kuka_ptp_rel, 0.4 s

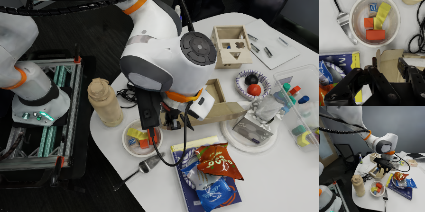R joints -28 3 10 -134 1 129 -27, 447 -144 199, -14 7 -99, -12 99 8, 42. Camera 409 -407 804, 3 45 -89, 100 -6 0

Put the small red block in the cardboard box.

PTP_REL {A1 -2.17, A2 -1.14, A3 -2.95, A4 -4.02, A5 0.26, A6 1.93, A7 -5.97}
GRIP(41.9)
